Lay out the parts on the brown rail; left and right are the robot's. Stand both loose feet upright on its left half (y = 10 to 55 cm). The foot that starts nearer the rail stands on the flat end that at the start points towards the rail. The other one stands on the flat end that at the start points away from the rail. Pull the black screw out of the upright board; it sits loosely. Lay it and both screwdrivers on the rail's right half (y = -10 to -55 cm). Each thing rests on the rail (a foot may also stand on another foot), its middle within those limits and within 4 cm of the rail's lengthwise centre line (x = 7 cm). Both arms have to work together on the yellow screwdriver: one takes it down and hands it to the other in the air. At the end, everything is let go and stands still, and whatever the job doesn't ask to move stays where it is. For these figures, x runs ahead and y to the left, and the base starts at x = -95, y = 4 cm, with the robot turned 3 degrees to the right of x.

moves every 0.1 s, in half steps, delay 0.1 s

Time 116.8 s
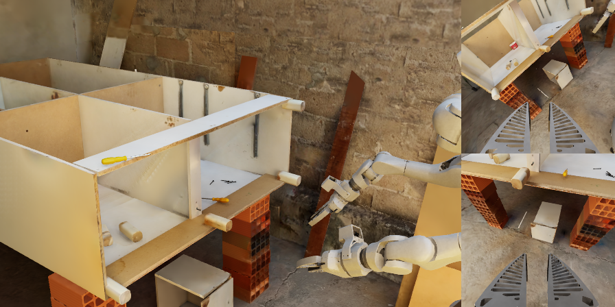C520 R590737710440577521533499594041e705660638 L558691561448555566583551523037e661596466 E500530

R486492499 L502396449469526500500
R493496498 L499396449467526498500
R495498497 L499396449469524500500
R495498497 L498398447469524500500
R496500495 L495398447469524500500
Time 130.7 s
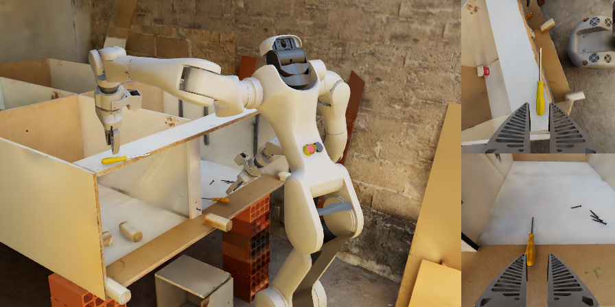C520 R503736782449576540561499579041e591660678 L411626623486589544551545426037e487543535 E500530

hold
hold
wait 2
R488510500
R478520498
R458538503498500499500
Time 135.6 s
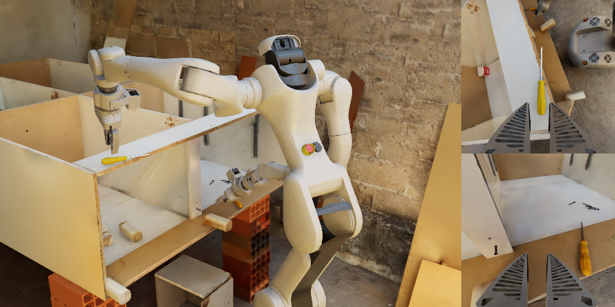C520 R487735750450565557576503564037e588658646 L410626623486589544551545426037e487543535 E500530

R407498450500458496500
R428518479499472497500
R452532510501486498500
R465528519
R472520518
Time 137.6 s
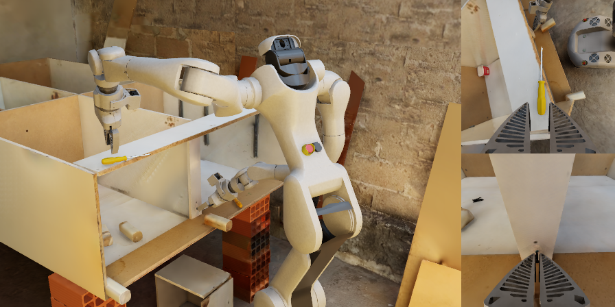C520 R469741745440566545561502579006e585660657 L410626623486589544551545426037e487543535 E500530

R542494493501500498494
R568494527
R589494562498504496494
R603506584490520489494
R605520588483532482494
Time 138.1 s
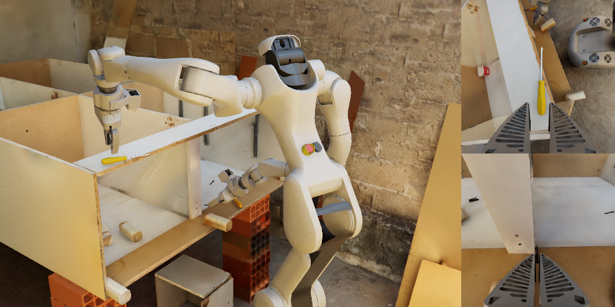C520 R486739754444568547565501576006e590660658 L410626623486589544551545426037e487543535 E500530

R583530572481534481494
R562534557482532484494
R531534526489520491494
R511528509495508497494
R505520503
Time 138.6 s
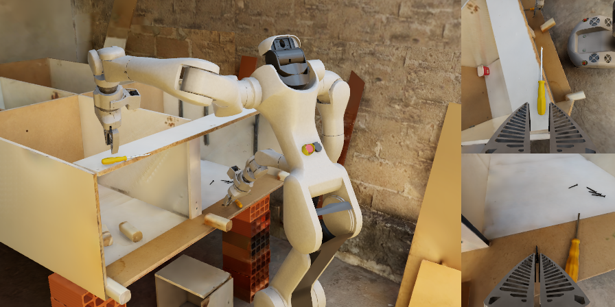C520 R498747766462579548579500561006e582660662 L410626623486589544551545426037e487543535 E500530

R503508507
R504502505
R504500505
R504500505
R504500505
R505500503
R503502502
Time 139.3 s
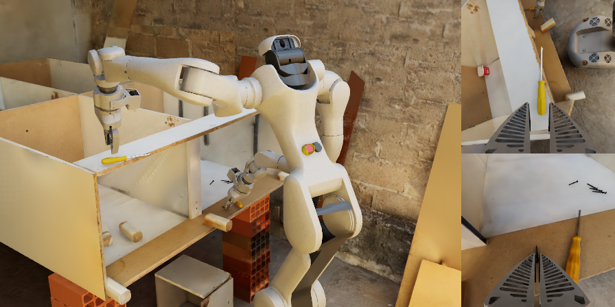C520 R499748767463579548579500561006e581660663 L410626623486589544551545426037e486543535 E500530

hold
hold
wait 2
R500498500500500500524 L493510500497502498500
R500498500500500500524 L486520501493502496500
R509480489500500500519 L479540504483502490500
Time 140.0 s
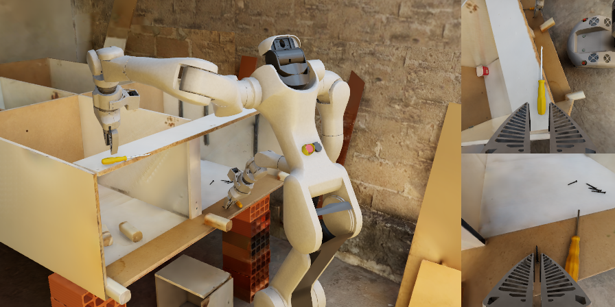C520 R499748767463579548579501561026e582660661 L409628623488590543551543425037e483542537 E500530

R515462479 L477554507475502487500
R530440462 L487552510480502490500
R540422454498502499500 L496542510488500493500e454516514
R533440462 L497524505495500497500e475524499
R522466471 L498510508
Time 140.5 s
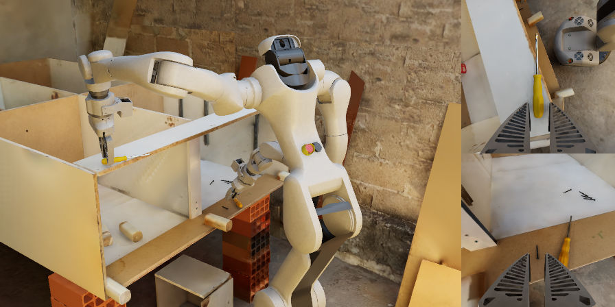C520 R504733760462579549580501560029e586660655 L406638625495595530553528420037e470541542 E500530

R512488484 L497502501
R507500493
R505504496
R505502496
hold
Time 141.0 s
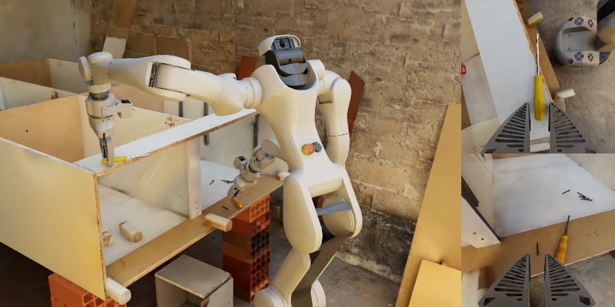C520 R505731758462579548580501560029e588660653 L406638625495595530552528420037e469542542 E500530

hold
hold
hold
R500500500500500500515 L500504500500500500463
R500500500500500500515 L503506499500500500463
R500500500500500500508 L502504501500500500481
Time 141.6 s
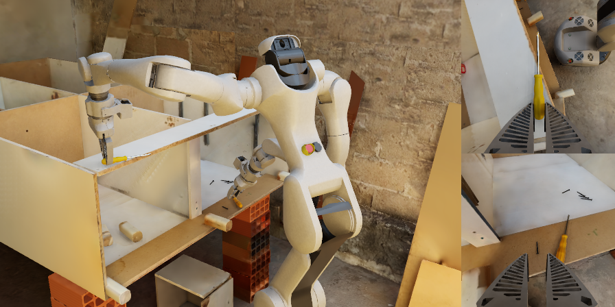C520 R505731758463579548580501560042e588660653 L406639624494595530553528420020e469542542 E500530

L502502501500500500481
R498500499 L503498499502500501481
R499498497502498501500 L503492499503500502490
R492490471513484498500 L517466496513500506490
R483480447521472496500 L531442496524502510490
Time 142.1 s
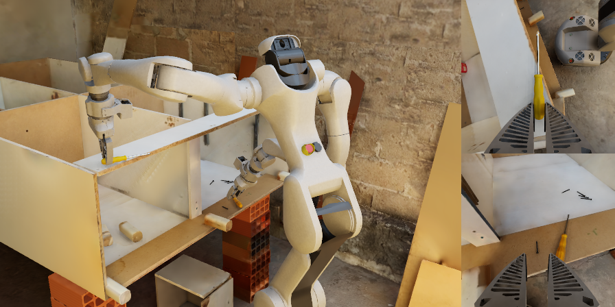C520 R505730756461578549578499563042e594659652 L407637624493594533553532421020e475544539 E500530

R481470413533454492500 L564448492525504508490
R476460394544442489500 L592462491523504505490
R476460378547436489500 L602498499519502500490e616504479
R476460378547436489500 L598528508515500498490e602498494
R475458377547436489500 L586564524512498496490
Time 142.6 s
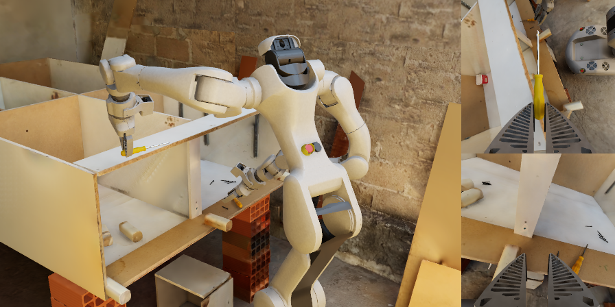C520 R498721728442563551539467586042e621654652 L428632623492586550550547427020e496549531 E500530

R474456378548434490500 L567588541510494495490
R473456380548434490500 L555596552510492495490
R471456383547436489500 L551600555510492495490
R470454385547436489500 L551598559510492495490
R470452388548436490500 L551598559510492495490
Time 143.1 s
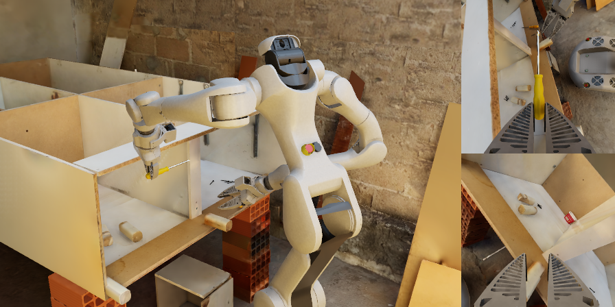C520 R491711693422551535486431571042e639645665 L442659634493583556558549435020e500559528 E500530

R470454388548436490500 L551598559510492495490
R470456385547436492500 L548598560511492493490
R469456390543440491500 L548598560511492493490
R473460394540444492500 L546598559510492495490
R479470426528460496500 L543600557510492495490
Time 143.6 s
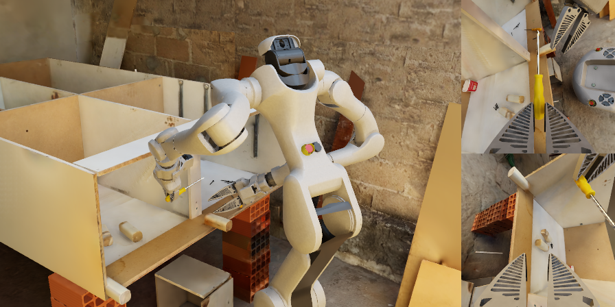C520 R486702665414550510453414521042e641642676 L456686648494578562566550444020e490576527 E500530

R488484455517476496500 L538598556510492495490
R496494476508488498500 L533594553509492496490
R497496486 L530586551508492498490e478598521
R499500490 L515556537506494499490e491570515
R501500491 L500528526504496500490
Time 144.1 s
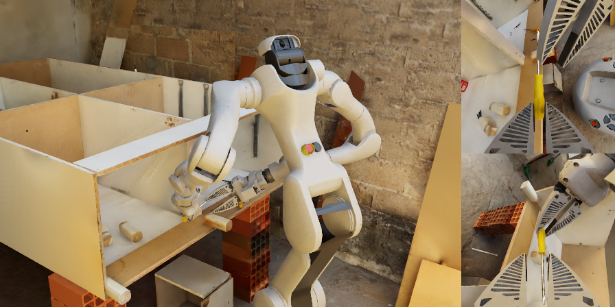C520 R485700660414550505450414510042e639642678 L466709660494574567572549452020e482596529 E500530

R502502489 L497510512
R502502489 L495502504
R501500494 L496498502
L496498502
L496498502
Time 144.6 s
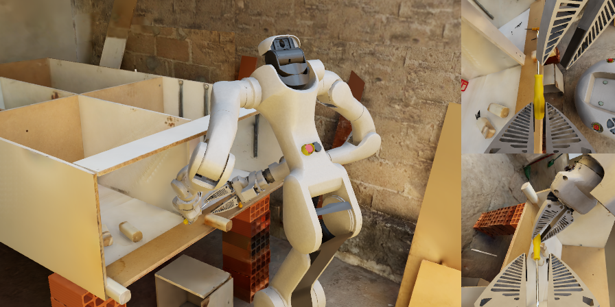C520 R485700659414550505450414509042e639643678 L466711661493574567573550453020e481600530 E500530

L496498502
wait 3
R494504499
R488506500501502498500
R471516498504504498500
R456524499504504498500
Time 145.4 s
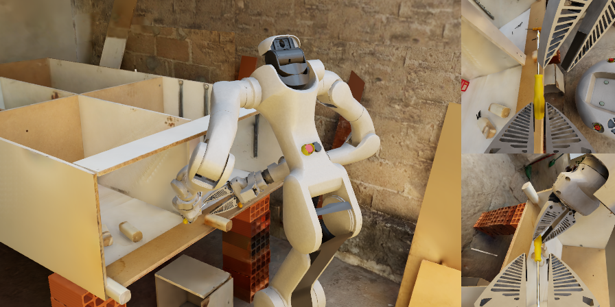C520 R483702659414551506449414508042e636645677 L466711661493573567573550453020e481600530 E500530

R450526502501506498500
R450522505501506498500
R460516508
R470510510
R484506511
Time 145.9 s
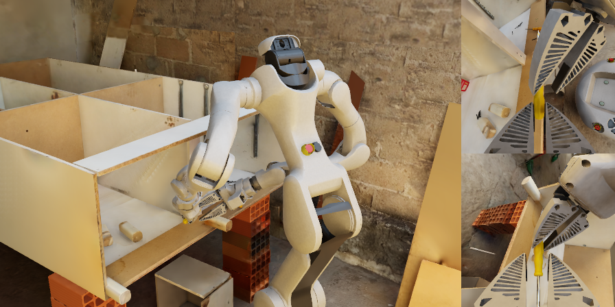C520 R473707658415552508448415508042e627652672 L466711661493573567573550453020e481600530 E500530

R491504511
R494502510
R496500510
R498500508
R499500509
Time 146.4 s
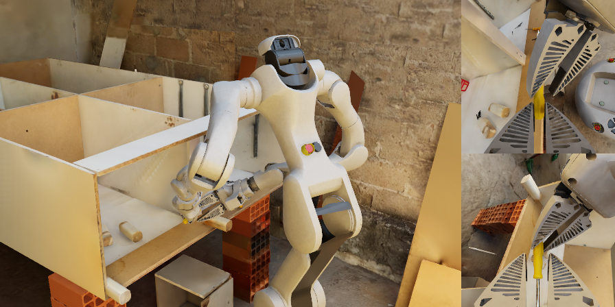C520 R472708658415552508448415508042e626653672 L466711661493573567573550453020e481600530 E500530

R499500509
R500500504
hold
hold
R498500503500500500460
R498500503500500500460
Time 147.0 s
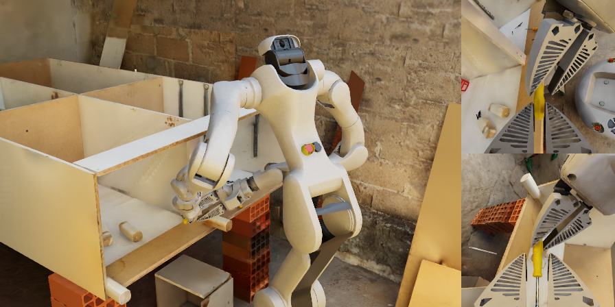C520 R472708659415552509448415508022e626653672 L466711661493573567573550453020e481600530 E500530

R499500502502500501478
R499500502502500501484
R499500502501500498484
R500500500501500498484
hold
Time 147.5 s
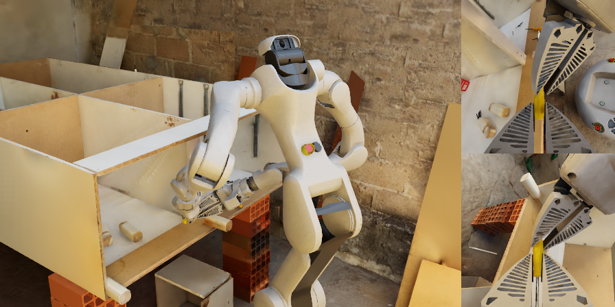C520 R471708659415553509448415508017e625653672 L466711661493573567573550453020e481600530 E500530

hold
hold
L503498499500500500540
L503498499500500500540
L501486487500500500540
L501474475501500498526
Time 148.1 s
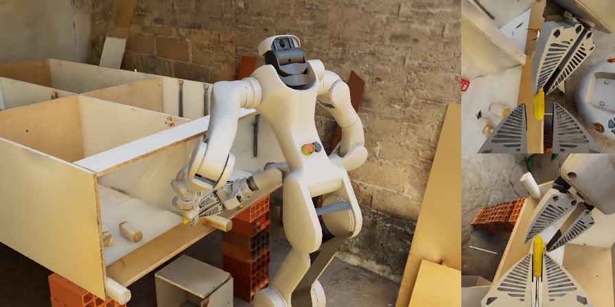C520 R471708659415553509448415508017e626653672 L465710660492574567572551453060e482600530 E500530

R504502509498504503490 L492476483504490493517
R506504520495508504490 L476482493506480490508
R526516558486522508490 L443510528509466485500
R537520589480534514490 L418536560511454481500
R552530607476542516490 L401548578514450481500
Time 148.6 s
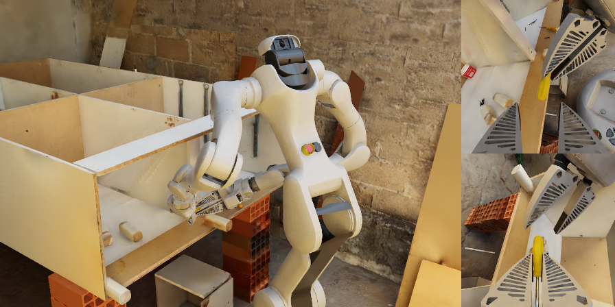C520 R473708670413547517457412522017e629651670 L456710663486571569586543473077e487606532 E500530

R555532613473546517490 L395548583516450482500
R555534616473546517490 L394548585516450482500
R555534613472546518490 L395548588517448480500
R554532611472546518490 L397548587515448479500
R550528606471546520490 L402548588515448479500
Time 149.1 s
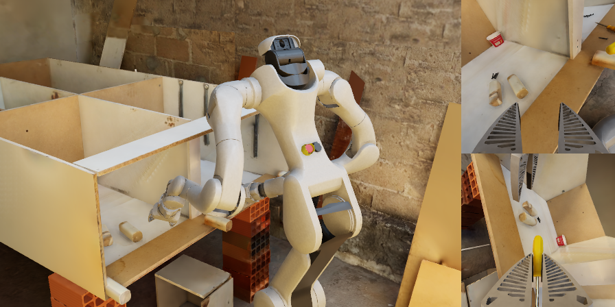C520 R485714703419539544489417554017e632650664 L429724682468567567595526519077e490636551 E500530

R548526605471544520490 L403548589515450479500
R546526605473544521490 L406550588516450477500
R545524607472546523490 L413546585515452479500
R544526609472546523490 L419542579515456479500
R542524611472546523490 L447528559511470486500
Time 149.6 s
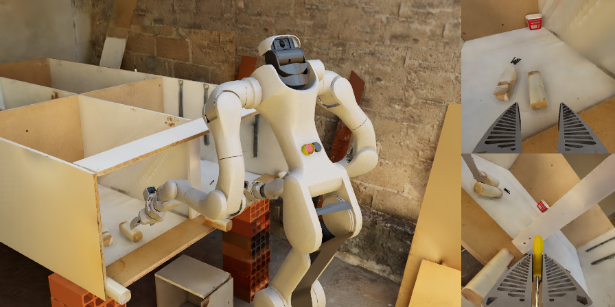C520 R497720734435538565530433568017e626653657 L404737700454567557580505560077e491656578 E500530

R544522612472546523490 L470514541507482493500
R541522612472546523490 L487506520505492496500
R540522614473546521490 L495500509
R540518618475548522490 L498498503
R543520618475548522490
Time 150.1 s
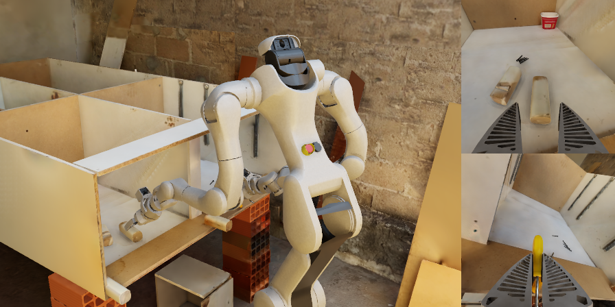C520 R509725766458546578568459561017e610658655 L400740704452567556575500566077e491659589 E500530

R541522617472548523490
R540520618472548523490
R536518618475546522490
R536520618475546522490
R532520616475546522490
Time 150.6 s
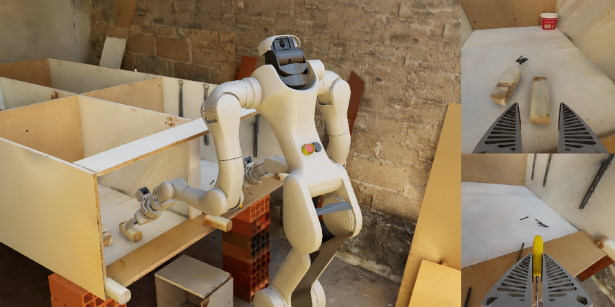C520 R522731798483559579594486532017e587660665 L400739705452567556575500566077e491659589 E500530

R529518614475544522490
R515528587481532516490
R502536562488520512490
R496546533495512509490
R495548516500504504490
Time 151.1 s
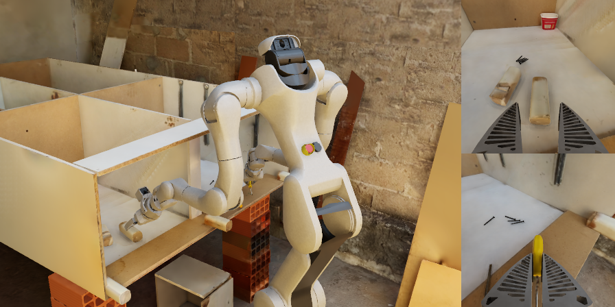C520 R529741818495569572600500508016e569655683 L400739705452567556575500566077e491659589 E500530

R497538505
R499524506
R496508507
R496504502
R497504498
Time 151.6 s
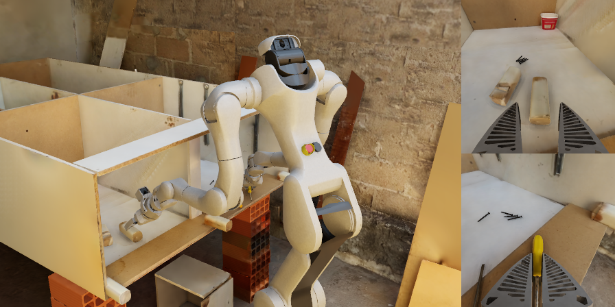C520 R529747819494569572600501507016e566653687 L400739705452567556575500566077e491659589 E500530

R497504498
R498502496
R498502496
R498504496
R498504496
R498502496
R498502496
R498502496500500500524 L498508503
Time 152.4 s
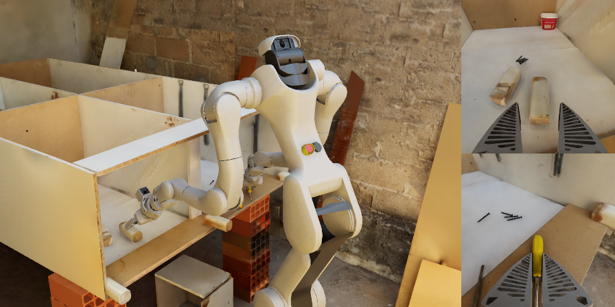C520 R529747819494569572600501507016e567654686 L400739705452567556575500566077e491659590 E500530

R498500496500500500524 L495518509
R499480483499500502520 L487538520497500501500
R501460472 L481552528
R506438448 L475552529
R507420431 L473546528
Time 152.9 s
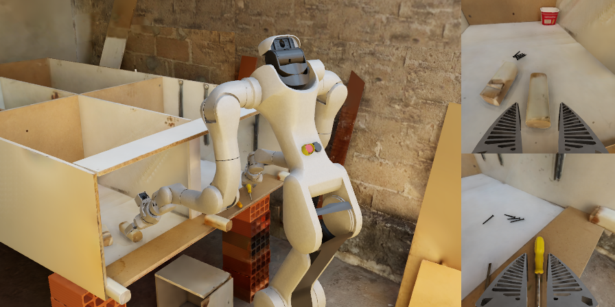C520 R529739814494569572600501507038e569656680 L398750710452568556575499566077e487660595 E500530

R504440444 L477530521
R501466463 L481518516
R502486482 L488510509
R500496493 L491504504
L493502500
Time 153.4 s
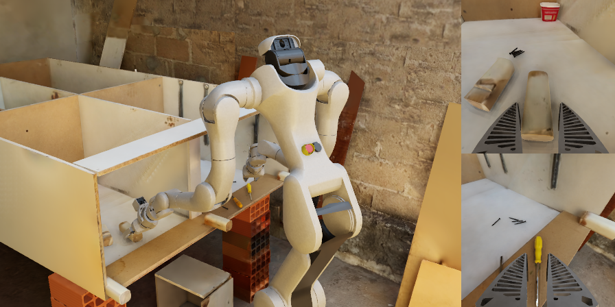C520 R530730806494569572600501507038e573658670 L395755714452568556575499566077e482660601 E500530

L495500497
L497500498
L497500498
L497500498
hold
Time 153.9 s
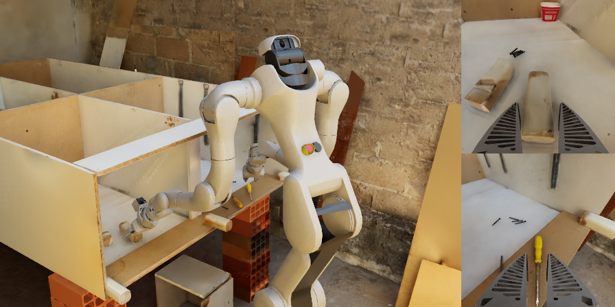C520 R529730806494569572600501507038e573658670 L394755713452568555575500566077e482660601 E500530

hold
hold
R500500500498502499540 L499498497500502500460
R500500500498502499540 L499498497500502500460
R499498502499500502528 L501498498500500500460
R502500501500500500510 L503500499501500498460
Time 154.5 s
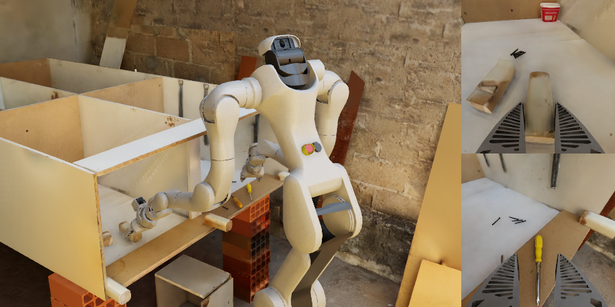C520 R529730805494570571600502507080e573658670 L393754713451567556576501565059e482659600 E500530

R503500499500500500505 L504496498499500497460
R502500497 L507492497
R484492469494490510500 L512462491503504499490
R468486441490480517500 L521438485503508499490
R461480410484472523500 L551428478508520502490
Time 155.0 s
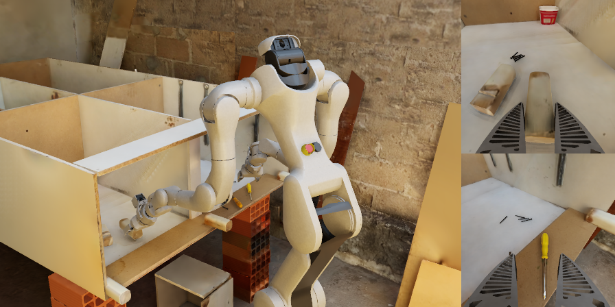C520 R524728799484571568599509514084e577659668 L395747712453567557577500563059e483659594 E500530

R451478388478466529500 L578430475516532505490
R448474381477462530500 L606446469522544506490
R448474381477462530500 L617454466526552507490
R448474381479462530500 L622460462525554508490
R448474381479462530500 L622462462525554508490
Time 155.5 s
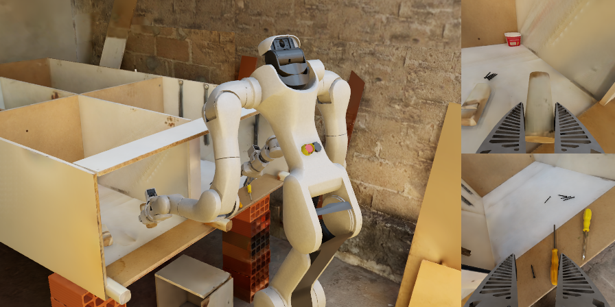C520 R508721770443572541581542540084e590661663 L422730708478550584596496528059e486653573 E500530

R450476383478462529500 L624462463525554508490
R448476386477462530500 L618460464527552510490
R448476386478462531500 L610460469525550508490
R446476385479462530500e553492540 L606462473524546507490
R442474387479464530500e542492547 L566470484517532506490
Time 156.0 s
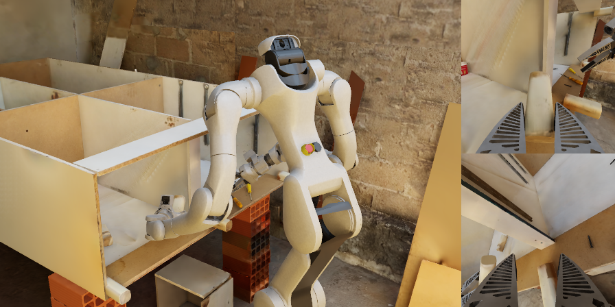C520 R492714738416554501547572552084e601660668 L454719700517528594598501482059e481648565 E500530

R446474397479464530500 L536482491511518502490
R446472404481466531500 L513490498504508500490
R447472414482468529500 L504496500
R464482448490478520500 L502496501
R478488479496488510500 L503496499
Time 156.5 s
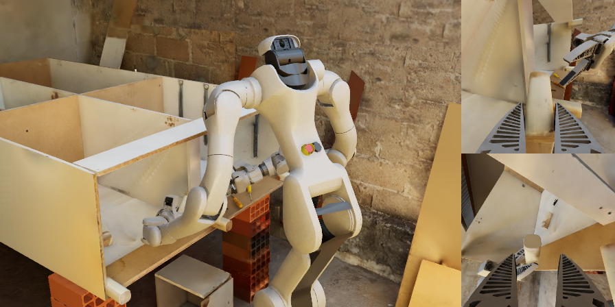C520 R479708713410529467512588546084e604659677 L459717699524525594597504474059e477648567 E500530

R490496494500496504500
R494498501
R499500502
hold
hold
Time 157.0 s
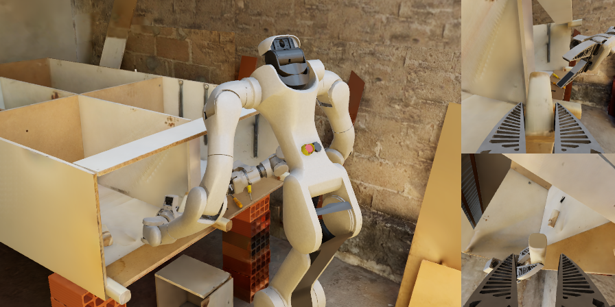C520 R478707712410527466509589545084e602659680 L459717699525525594596504474059e477648567 E500530

hold
R492504498
R483506494
R460512485502500501500
R439516481
R431514479503502502500
R430514480
